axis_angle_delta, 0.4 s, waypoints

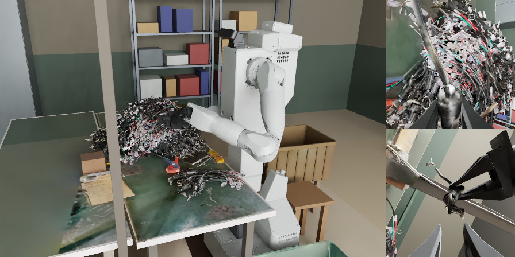R 414 -62 246, 92 39 1, -20 44 88, 23. L 502 -13 255, 38 -75 -54, 3 -58 82, 23. Camera 956 1706 881, -32 -88 -34, -94 34 0

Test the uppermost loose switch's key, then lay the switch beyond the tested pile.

right position: 0.5 0.7 -0.1; rotation: -0.41 -0.43 -0.80 1.1; gripper: 2.4
left position: 0.3 0.1 0.3; rotation: -0.74 0.63 0.23 1.7; gripper: 0.0
